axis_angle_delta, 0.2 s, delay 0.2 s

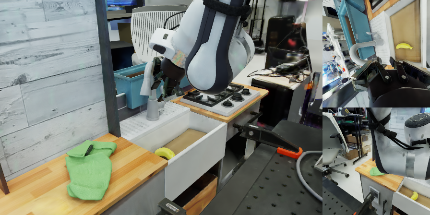R 693 -236 141, 60 -15 -79, -76 20 -61, 40. Camera 194 333 437, 59 -69 -42, -76 -65 0

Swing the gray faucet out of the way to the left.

position: 2.2 1.5 -0.1; rotation: -0.17 0.78 0.61 1.0; gripper: 4.0
